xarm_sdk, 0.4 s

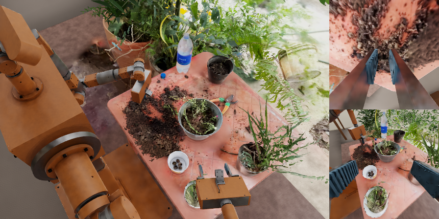R 386 -343 296, 44 75 -50, 86 -50 0, 88. L 413 218 60, -1 0 -100, -82 -57 0, 18. Camera 67 -482 1189, 30 43 -85, 82 -57 0
right.set_servo_cartesian([386.1, -342.7, 296.5, 179.7, -59.8, 60.1])
right.set_gripper_position(850)
left.set_servo_cartesian([413.0, 218.4, 59.6, 179.8, 0.3, -55.0])
left.set_gripper_position(172)

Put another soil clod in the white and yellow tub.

right.set_servo_cartesian([386.2, -342.8, 296.3, 179.7, -59.8, 60.1])
left.set_servo_cartesian([413.0, 216.6, 68.8, 179.7, 0.0, -55.0])
left.set_gripper_position(104)
